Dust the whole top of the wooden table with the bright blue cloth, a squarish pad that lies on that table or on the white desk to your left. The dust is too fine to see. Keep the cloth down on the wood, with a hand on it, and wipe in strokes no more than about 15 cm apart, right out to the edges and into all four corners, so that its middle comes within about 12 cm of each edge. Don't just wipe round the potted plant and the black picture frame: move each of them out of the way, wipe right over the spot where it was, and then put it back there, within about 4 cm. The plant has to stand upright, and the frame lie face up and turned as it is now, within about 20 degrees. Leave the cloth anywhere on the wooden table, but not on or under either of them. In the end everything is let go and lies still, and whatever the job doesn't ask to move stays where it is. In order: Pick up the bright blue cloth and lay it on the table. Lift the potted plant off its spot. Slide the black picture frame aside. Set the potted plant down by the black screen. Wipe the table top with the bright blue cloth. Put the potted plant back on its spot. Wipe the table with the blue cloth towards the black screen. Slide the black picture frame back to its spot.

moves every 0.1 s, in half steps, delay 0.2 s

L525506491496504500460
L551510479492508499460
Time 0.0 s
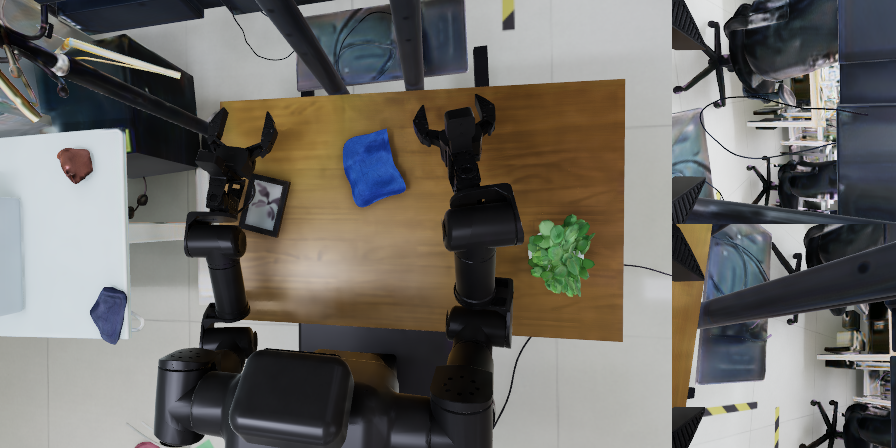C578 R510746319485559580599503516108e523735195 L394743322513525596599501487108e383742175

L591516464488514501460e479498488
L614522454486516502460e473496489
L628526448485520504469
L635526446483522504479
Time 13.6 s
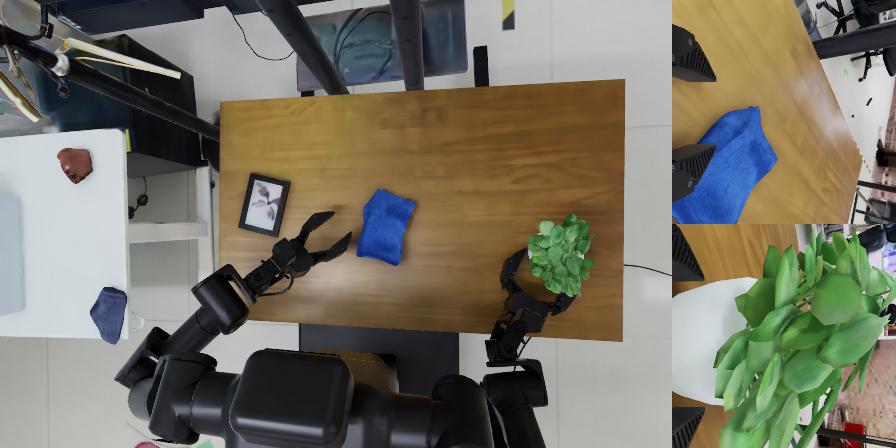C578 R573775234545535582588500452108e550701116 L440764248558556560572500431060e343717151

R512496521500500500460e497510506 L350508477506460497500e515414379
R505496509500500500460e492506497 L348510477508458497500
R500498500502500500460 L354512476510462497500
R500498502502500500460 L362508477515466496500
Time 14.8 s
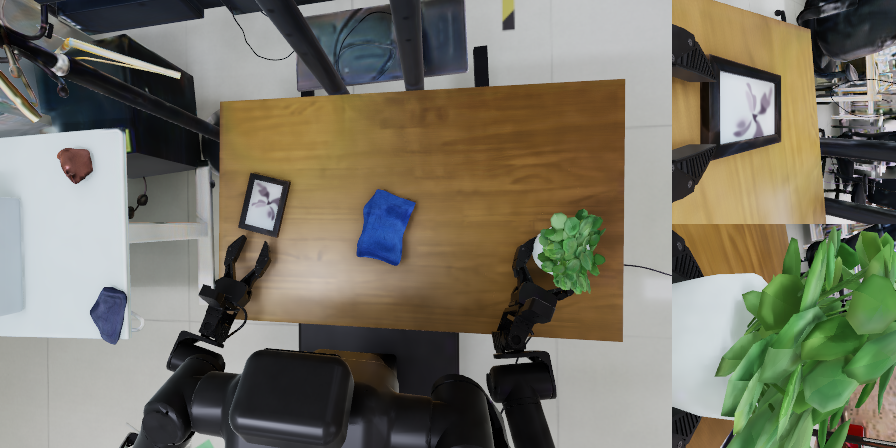C578 R575770238545535582588500452082e552700117 L386774238523542588597500475060e354698116

R498498500500500500460 L499490506
R500500500500500500460 L500494504
R500500500500500500460 L500494504
R500500498500500500472 L500496502
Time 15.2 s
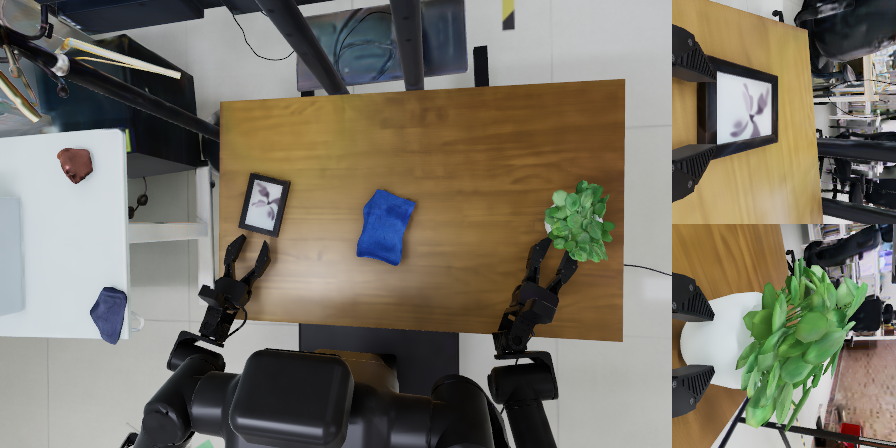C578 R575769238545534583588500452028e552699117 L386773239523541588597500475060e354698116

R500500498500500500487
hold
hold
hold
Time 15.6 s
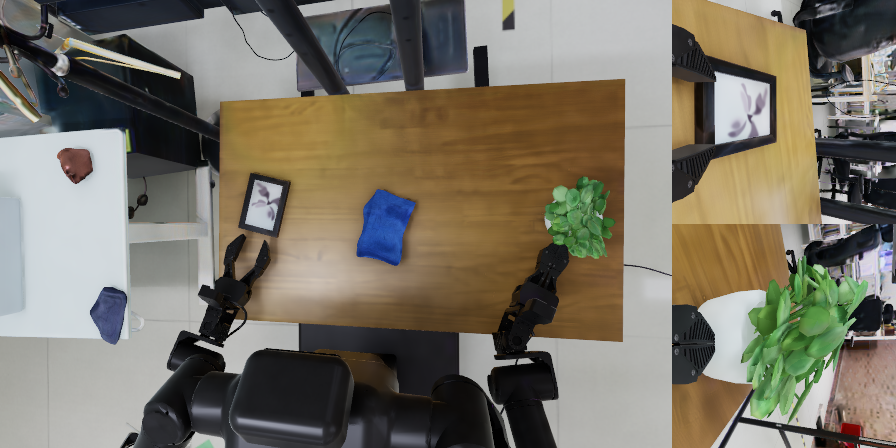C578 R575769238545534583588500452000e552699117 L386772239523541588597500475060e354699116

L500506500
L500512500
L500510500
L502512498
L502514498
L502518498
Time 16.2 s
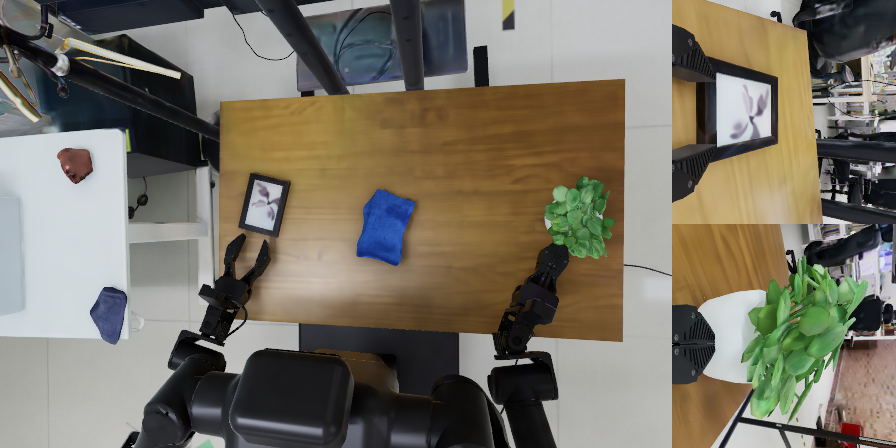C578 R575769238545534583588500452000e552699117 L385774240523540589597500475060e355700116

L502518498
L502518498
L502518498
L502516498
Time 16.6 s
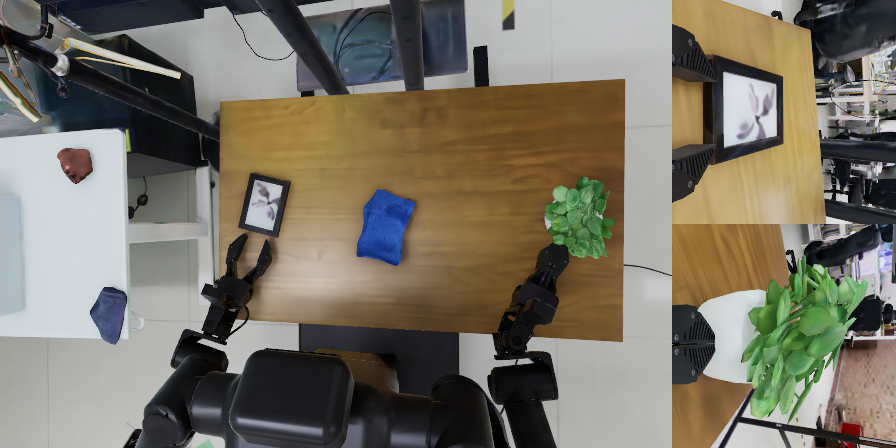C578 R575769238545534583588500452000e552699117 L385777239522541589597500475060e355702117

L500520496
L500500500500500500500
L500500500
hold
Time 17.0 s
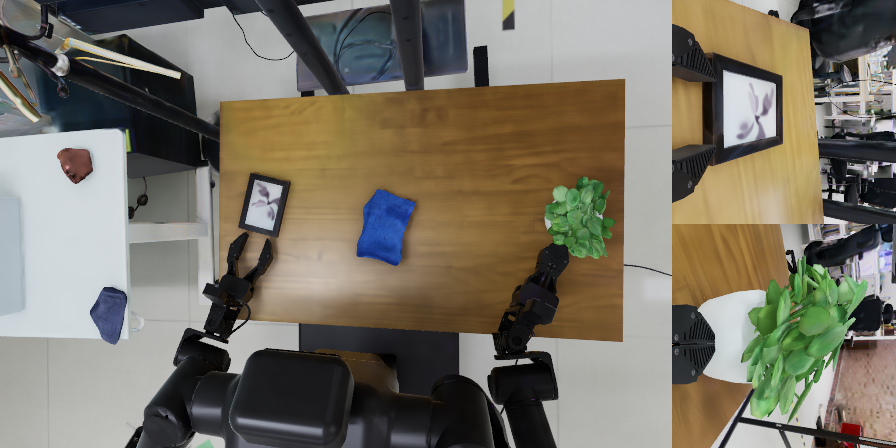C578 R575769238545534583588500452000e552699117 L386777240523539589597500475061e356703117

hold
hold
R496506502500506500540 L500496514
R490512503500512500540 L501490530498498502500
R483516506500514502540 L507490549
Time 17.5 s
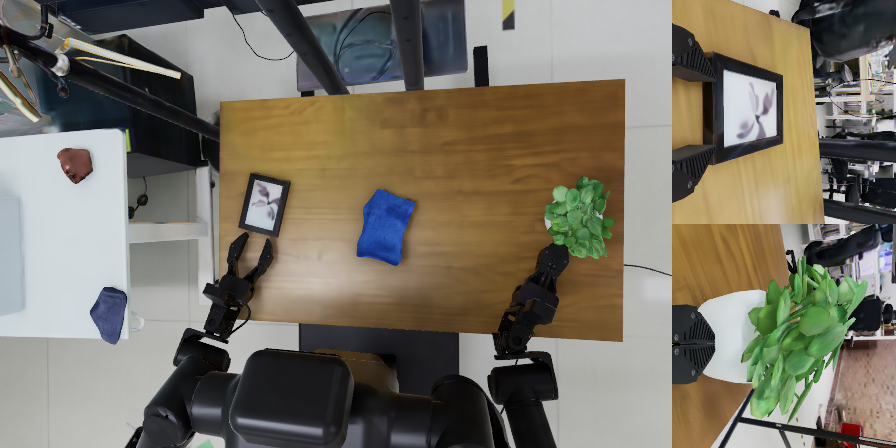C578 R575769238547534582587500451006e551701117 L386777241523540589597500475061e355704118

R483516506500514502540 L516492560
R483514506500514502540 L519496562502498498500
R483514506500516502540 L521496563
R485514506502514500540 L519496562500496498500
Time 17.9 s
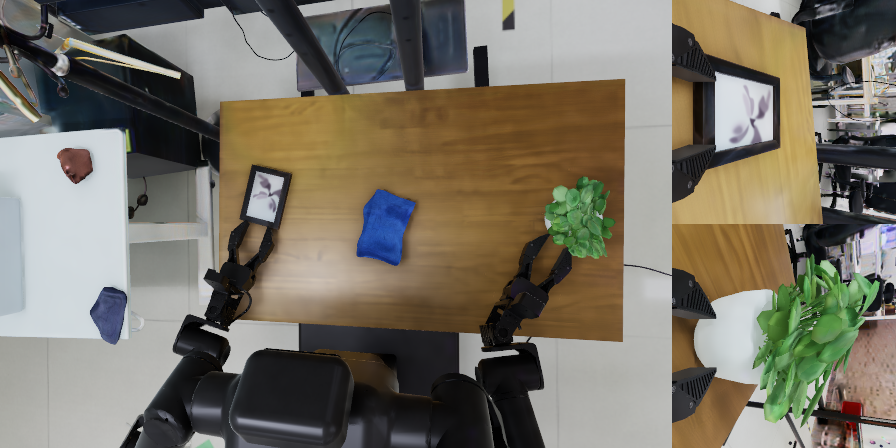C578 R573772238555534576581500442061e547707118 L387776252521540589597501477061e354709123

R485514506502512500533 L519496562
R492510503500508502522 L521496563502498500500
R494504503500502502510 L519496562502496500500
L517498562
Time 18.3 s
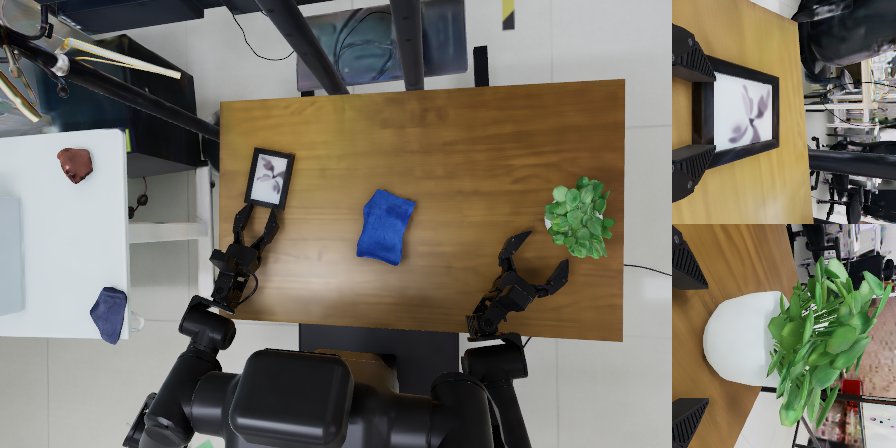C578 R571774239561534572576500435104e542712120 L391776264519540590598500479061e355717130

L517498562500498498500
L515498564500496500500
L517498564e523542547
L517498562500496498500
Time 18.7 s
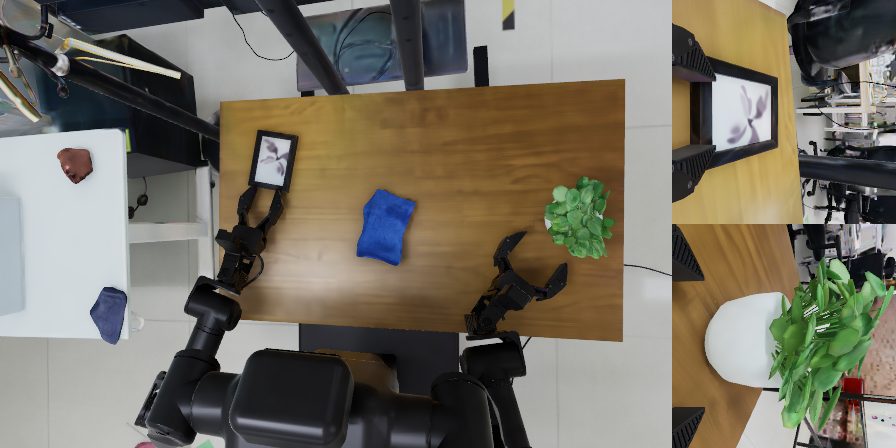C578 R571774239561534571576500435108e542712120 L393776276516540590598501482061e357724139

L515500562
L515500564500496500500
L515500564
L516498556
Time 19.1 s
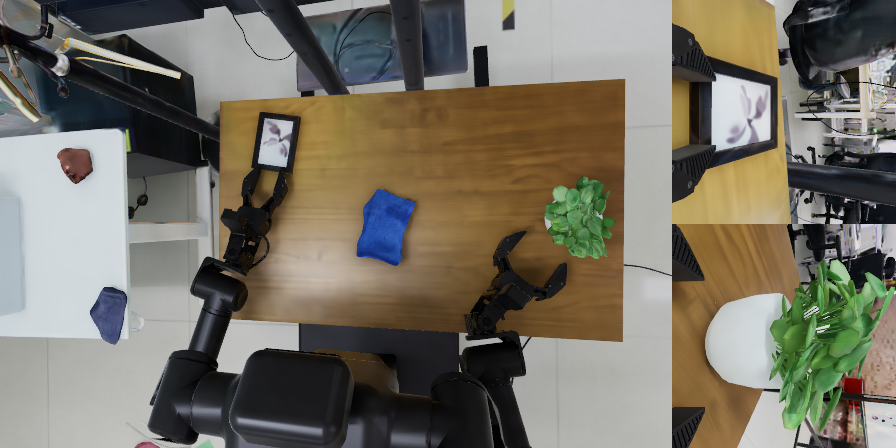C578 R570774239561534572576500435108e542712120 L396776289514540590599500485061e361731149

Re510498503 L511498547500498500500
Re510498503 L505484511496498500500
L500468480494498499500
L493442455492500501500
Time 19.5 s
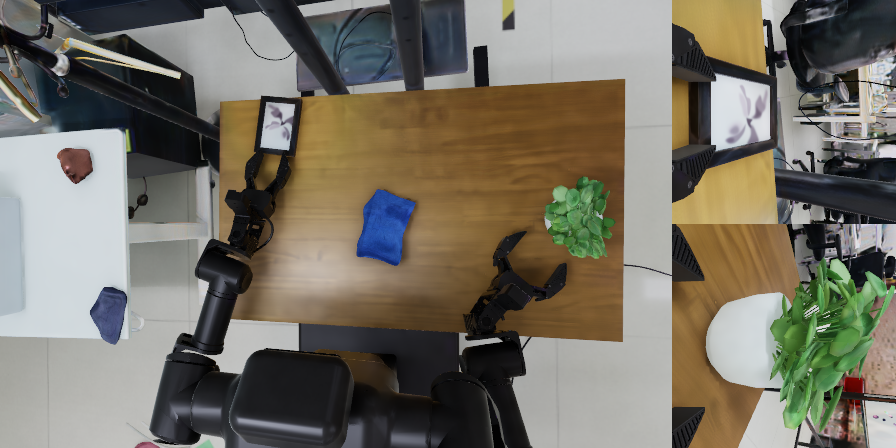C578 R570774239561534572576500435108e542712120 L398775296513542590599500486061e363734155

L492430441488500503500
L493436451492500503500
L496452465494502501500
L496480481
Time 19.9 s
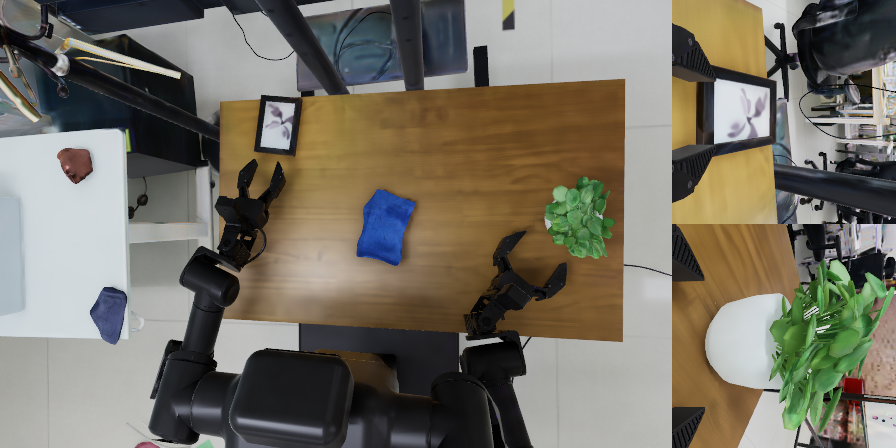C578 R570774239561534572576500435108e543712121 L397763287512548587599500486061e359731151

L496490496
hold
hold
hold
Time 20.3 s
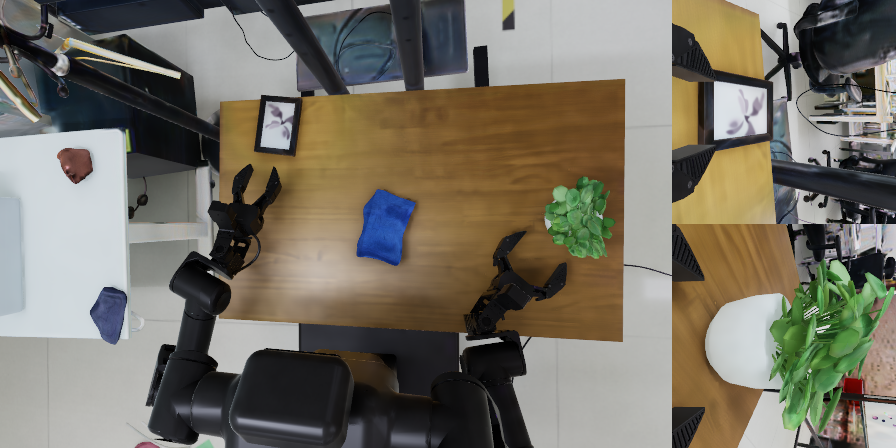C578 R570774239561534572576500435108e545710120 L396760285513550586599500486061e358729149

R506500499500486500500
R513500495500474500500
R528502487498458498500
R530504483498446498500
R541504478496444496500
R540504480496444496500
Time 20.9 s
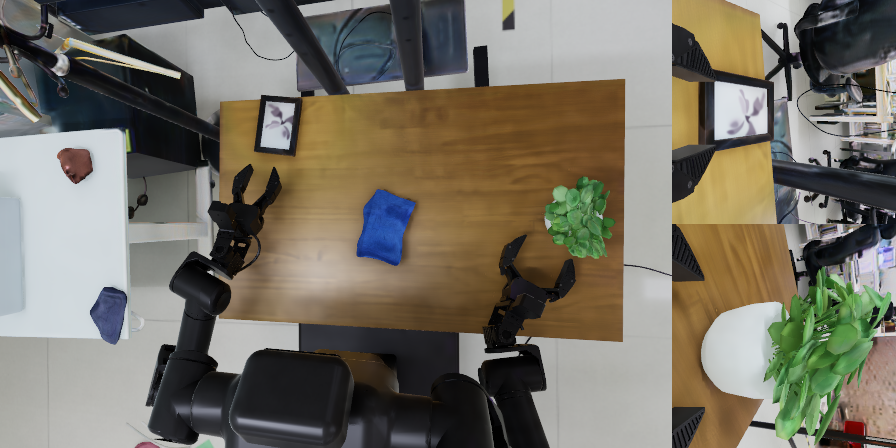C578 R572774239537534587592503460108e553702120 L396760285512550586599500486061e358729149

R542502486499444494500e550458524
R543502491498444496500e543478533
R542504499498448496500
R540502506498450496500
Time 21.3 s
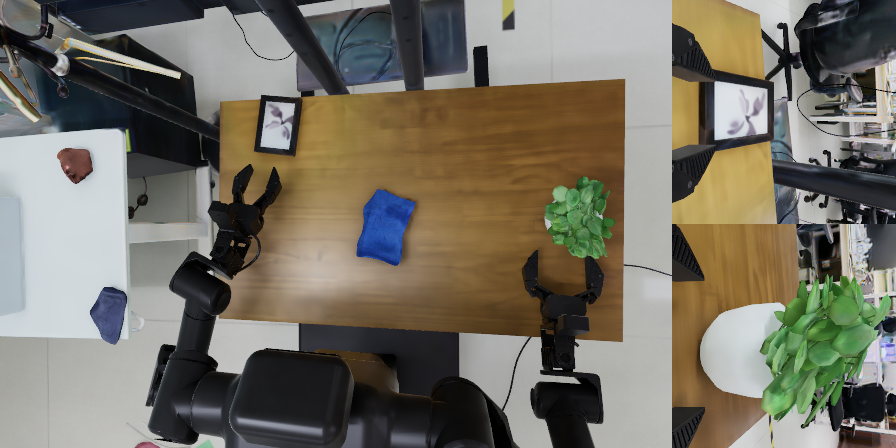C578 R578774237498534594600502502108e565692124 L396760285512550586599500486061e358729149

R529502511500464496500
R525500511500476496500
R510502505500488500500
R506500503
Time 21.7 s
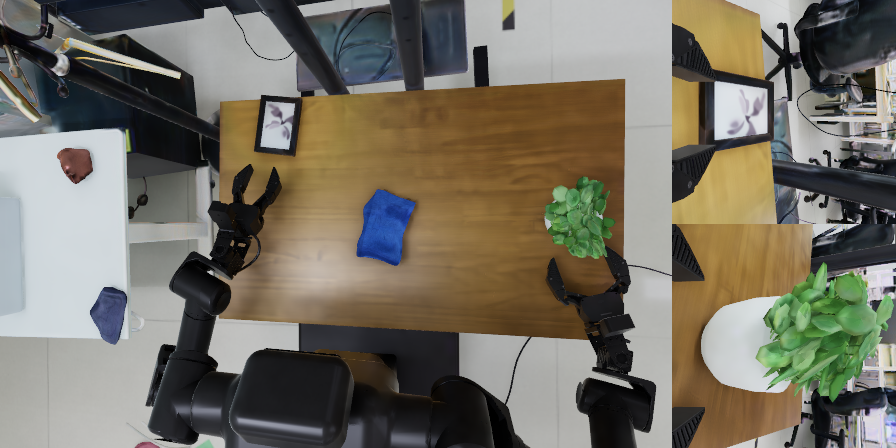C578 R583775238472534590596500529108e571693132 L396760285512550586599500486061e358729149

hold
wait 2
R498506500
R500510500
R498514500
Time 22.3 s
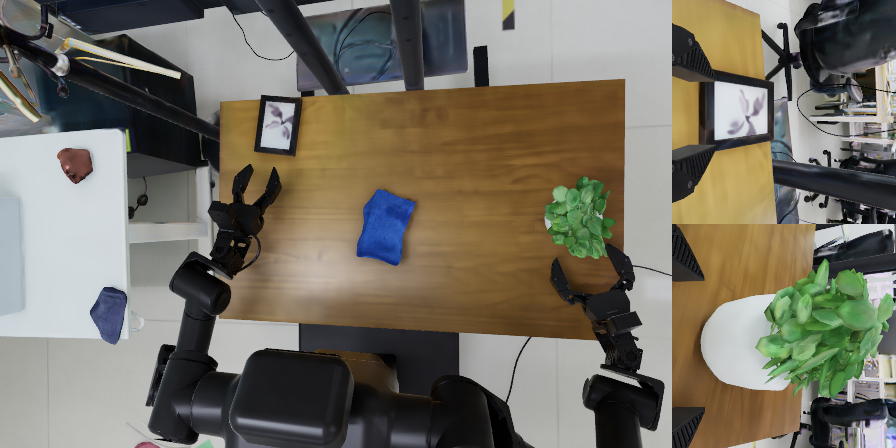C578 R584775238471534589595500530108e571694134 L396760285512550586599500486061e358729149

R498514500
R498512500
R500510500
R498510500
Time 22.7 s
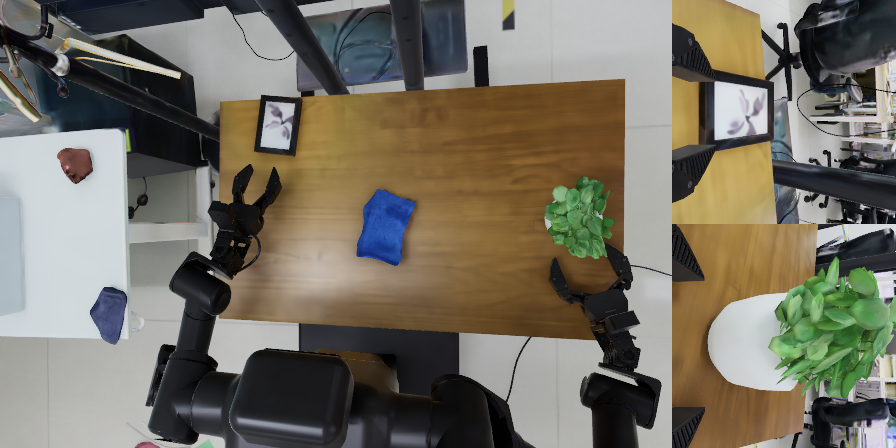C578 R584778238471534589595500530108e570697134 L396760285512550586599500486061e358729149

R498510500
R498512500
R500500500
R500500500500500500500
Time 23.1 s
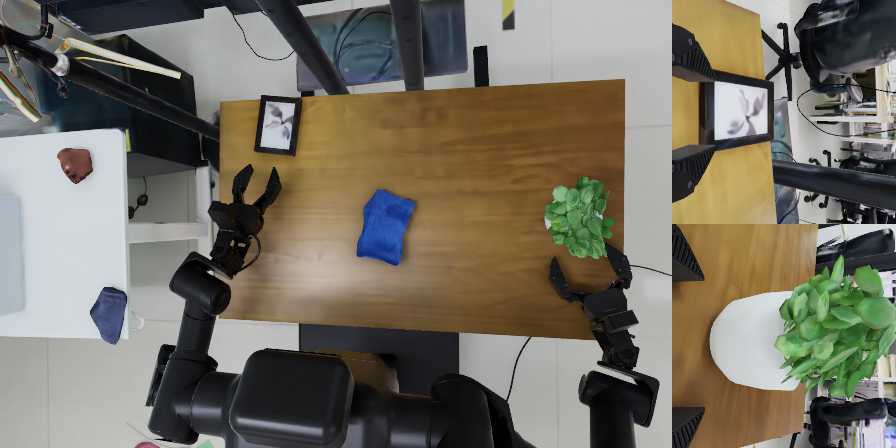C578 R584778239471533590595500530108e570698135 L396760285512550586599500486061e358729149

hold
hold
hold
hold
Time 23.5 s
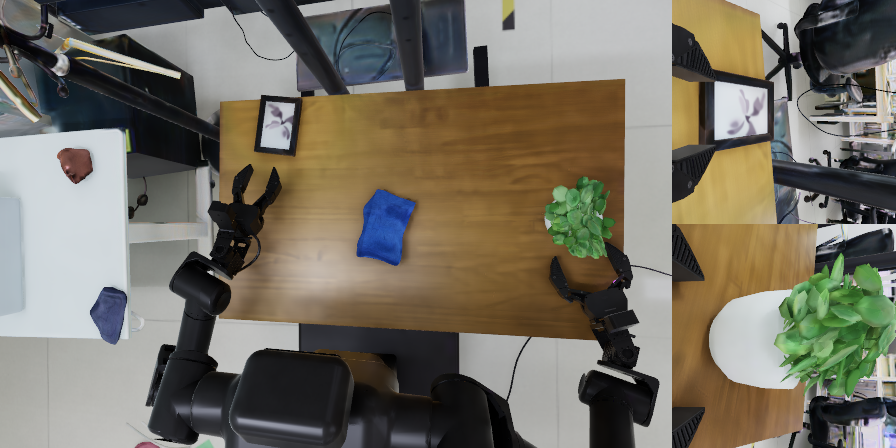C578 R585778239472533590595500530108e569699135 L396760285512550586599500486061e358729149

R493500511
R487498525
R484496534
R484496534498498500500
R486496533
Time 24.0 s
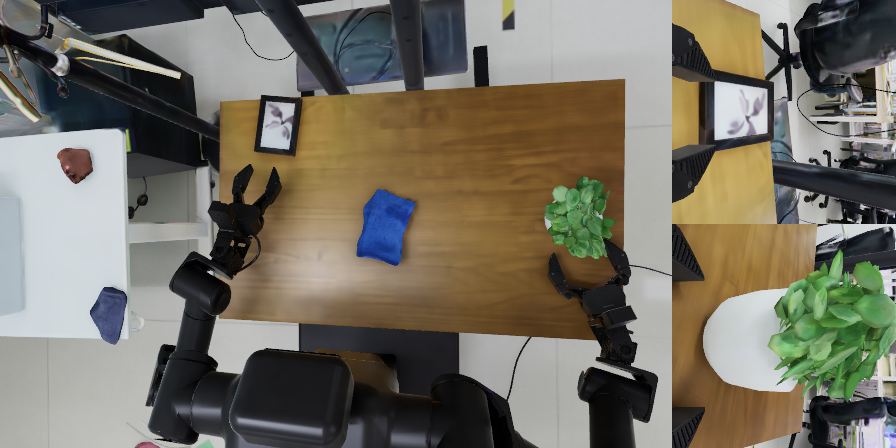C578 R583778242472534590595500530108e570698136 L396760285512550586599500486061e358729149

R487496529
R489498527
R489498529
R489496531
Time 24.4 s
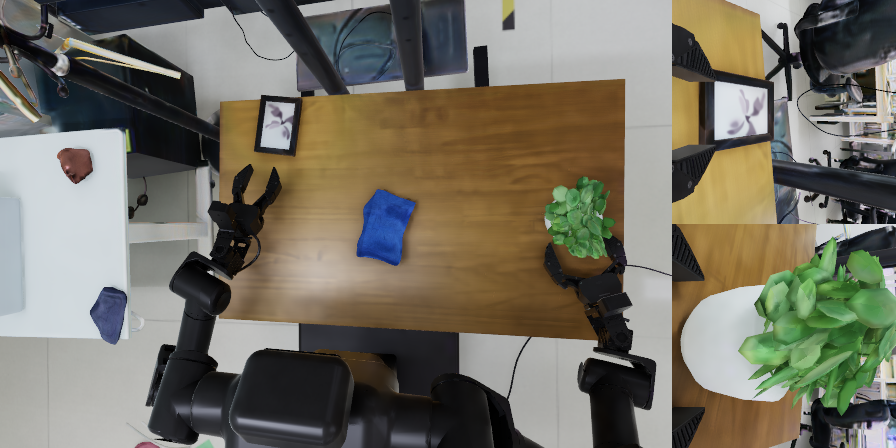C578 R581778248472535589595500530108e572698138 L396760285512550586599500486061e358729149

R489496529
R489498529
R491498529
R491496527
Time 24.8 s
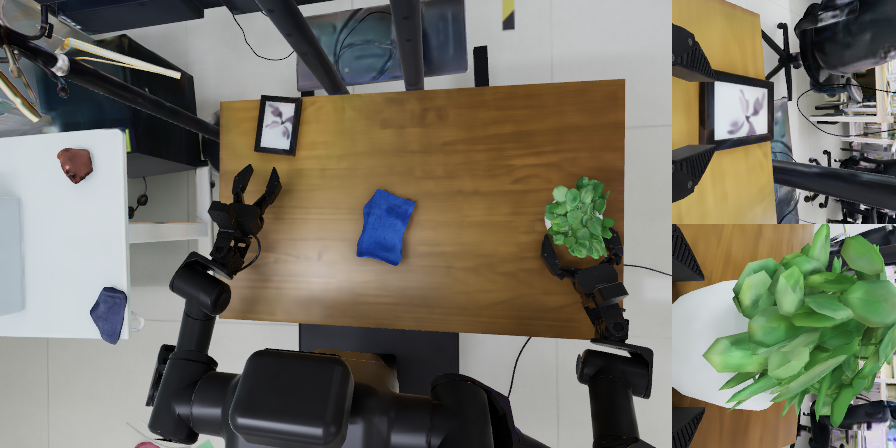C578 R579778253472535589595500530108e572699141 L396760285512550586599500486061e358729149

R491496525
R492498515
R495498508
hold
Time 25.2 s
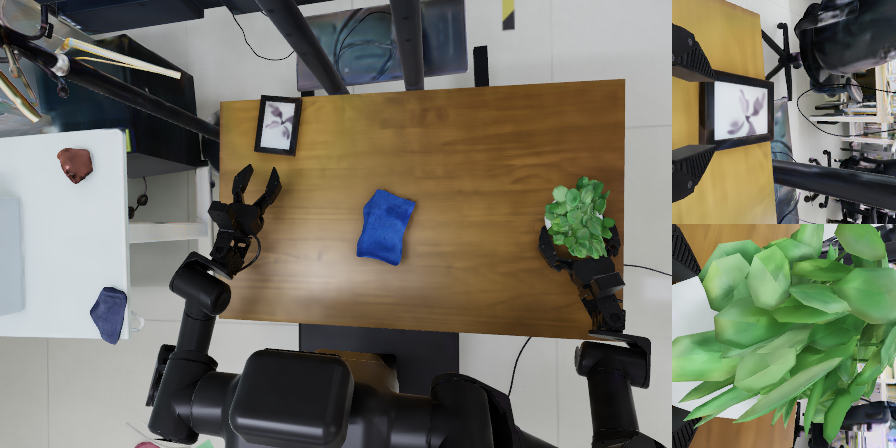C578 R578778257471534589595500531108e573700142 L396760285512550586599500486061e358729149

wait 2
R497500512
R494500521
R494498515
R497496506
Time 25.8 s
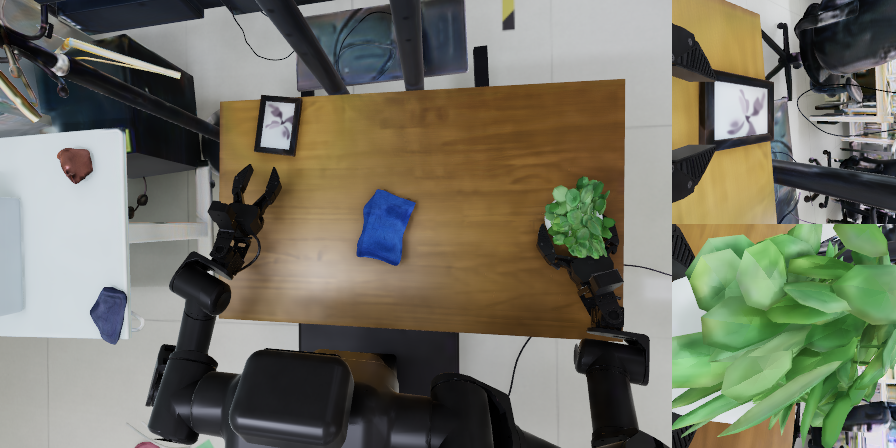C578 R577778259471535589595500530108e573700143 L396760285512550586599500486061e358729149

R500500500500500500460
R500500500500500500460
R502500500500502500460
R500504498498500500460
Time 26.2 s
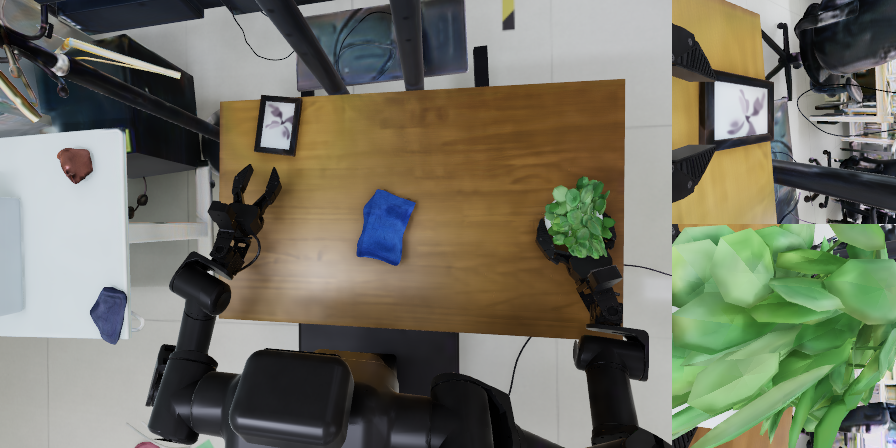C578 R577777260471534590595500531090e573700144 L396760285512550586599500486061e358729149

R500502498498500500460
R500502498500500500460
hold
hold
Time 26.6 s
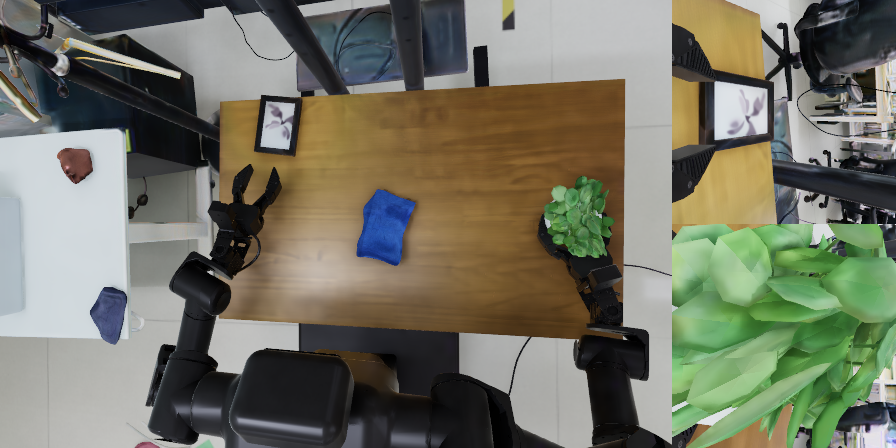C578 R577777260471534590595500531090e573700144 L396760285512550586599500486061e358729149

hold
hold
R500488498
R500474498
R500466502
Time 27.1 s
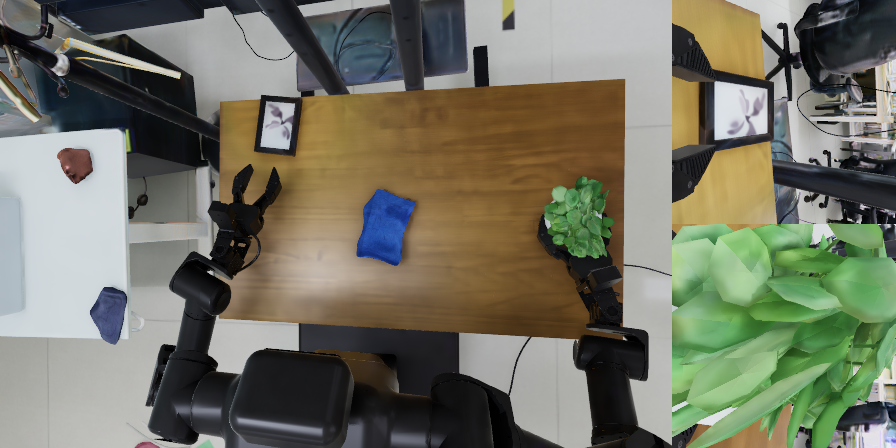C578 R577777260472534589595500530090e574699143 L396760285512550586599500486061e358729149

R501460508
R501472506
R501482506
R501488506
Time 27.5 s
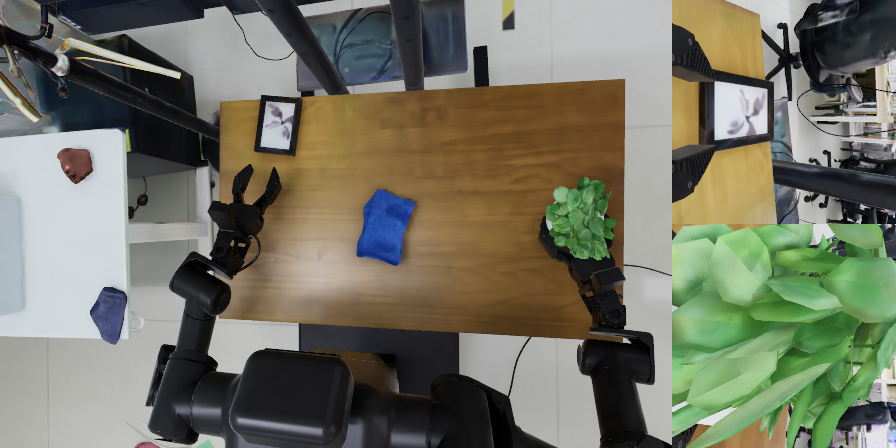C578 R577773259471535589595500531090e575695142 L396760285512550586599500486061e358729149

R501486508
R501486508
R499490506
R500494504
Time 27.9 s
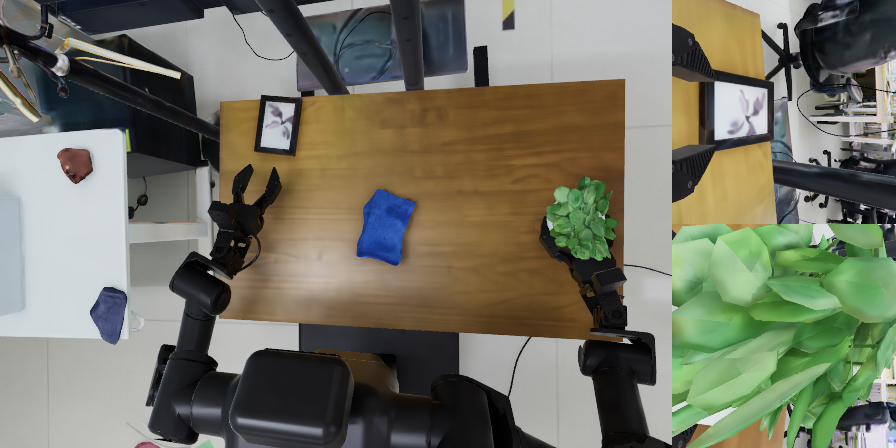C578 R577772259471535589595500531090e575695142 L396760285512550586599500486061e358729149

R500496502
hold
hold
hold
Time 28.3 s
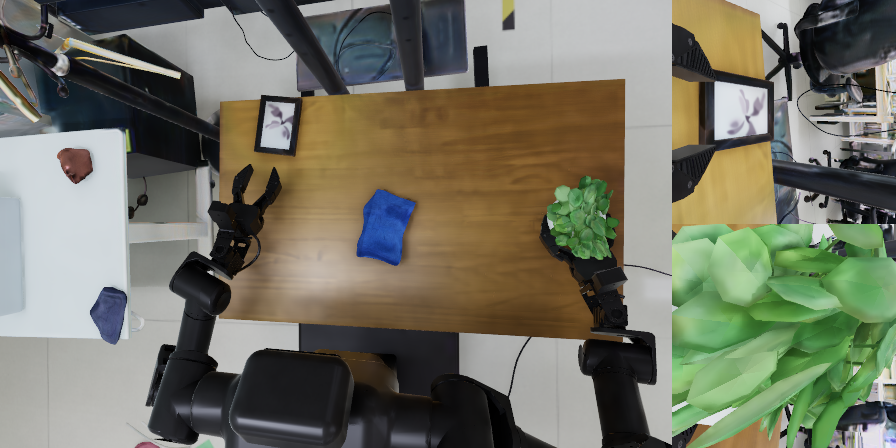C578 R577772260471534590595500530090e576695143 L396760285512550586599500486061e358729149

R477500512500496500490
R451500523500492500490
R432500531500490502490
R432502531500490502490
R417502537500486500490
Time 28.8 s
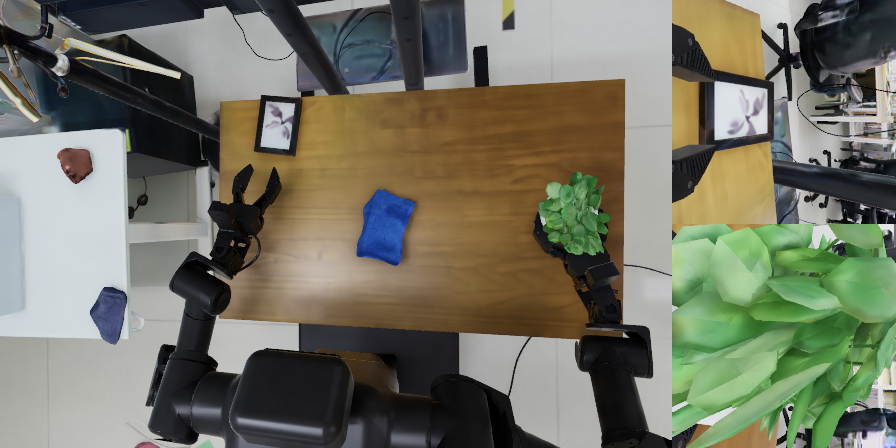C578 R570772263468534589594500534090e576695144 L396760285512550586599500486061e358729149

R405500544500484500490
R398496549500484500490
R398498549500484500490e491532527
R396498549502484500490e487540527
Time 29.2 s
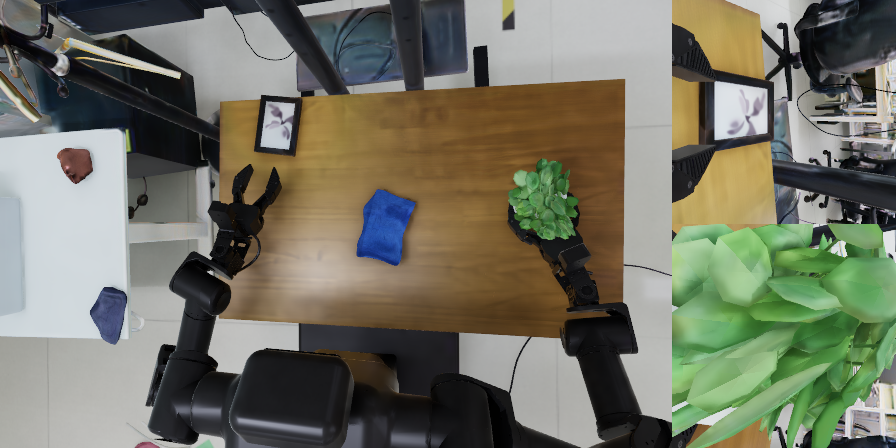C578 R553772271460535585591500542090e576698149 L396760285512550586599500486061e358729149

R398494549502484502490
R398494549502484502490
R398494551502484500490
R396496551502484500490
